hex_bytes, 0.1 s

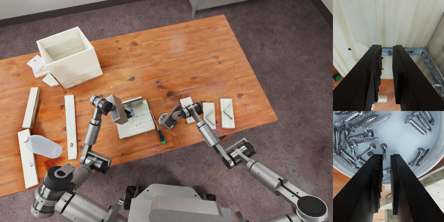R 2 1153 425, -32 91 24, -61 0 -79, 9. L -207 1111 433, 34 93 13, -38 1 93, 13. Camera 1172, 1 92 38, 100 -1 0

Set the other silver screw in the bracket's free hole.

7F97F77FB7F181680FE63800800800800800800D8C
